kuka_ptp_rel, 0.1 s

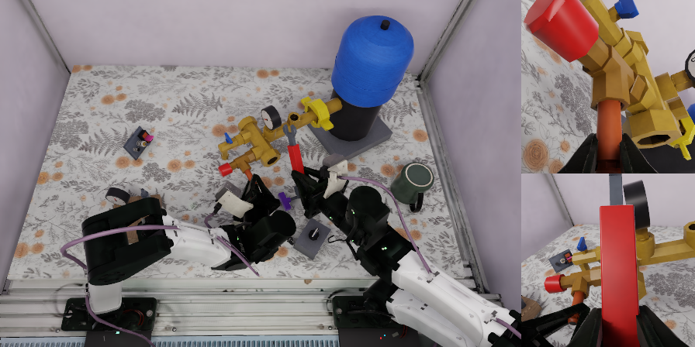R joints 38 43 19 15 0 13, 251 -116 227, 79 59 -15, 56 -80 -23, 18. L joints -72 108 51 28 -73 -87, 275 -17 148, 99 6 -14, 16 -51 85, 13. Camera -161 4 956, 49 -4 -87, -1 -100 4

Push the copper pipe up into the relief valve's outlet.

R: PTP_REL {A1 3.78, A2 1.88, A3 -0.57, A4 3.00, A5 3.44, A6 -0.43}
R: GRIP(0.0)
L: PTP_REL {A1 0.00, A2 0.00, A3 0.01, A4 -0.05, A5 0.00, A6 -0.03}
L: GRIP(0.0)
